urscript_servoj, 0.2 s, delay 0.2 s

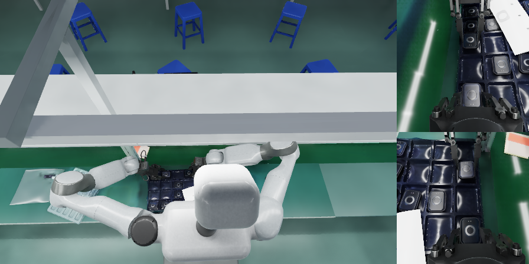R joints 29 60 -95 108 68 -30 -6, 367 66 103, 6 46 -88, 100 3 8, 39. L joints 135 24 -61 -104 -40 -4 27, 361 212 105, 10 -59 -80, -99 -3 -10, 39. Camera -95 41 1456, 49 -3 -87, -3 -100 1
servoj([0.5063, 1.0422, -1.6516, 1.8803, 1.1829, -0.5168, -0.1050]) # right
rq_move(145) # right
servoj([2.3584, 0.4210, -1.0605, -1.8197, -0.6900, -0.0689, 0.4697]) # left
rq_move(145) # left

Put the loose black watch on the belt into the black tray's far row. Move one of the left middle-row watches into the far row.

servoj([0.5376, 1.0904, -1.7359, 1.8605, 1.2240, -0.4383, -0.0757]) # right
rq_move(110) # right
servoj([2.3988, 0.4458, -1.0650, -1.7977, -0.6881, -0.0796, 0.4410]) # left
rq_move(110) # left
